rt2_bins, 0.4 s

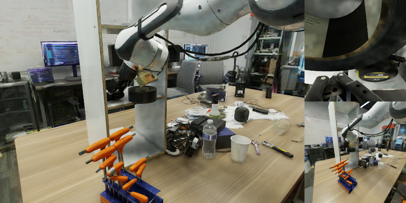R 825 122 335, 51 29 -81, -49 87 0, 80. Camera 90 445 543, 78 -56 -29, -59 -81 0

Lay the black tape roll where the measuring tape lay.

0 113 120 151 128 127 128 24
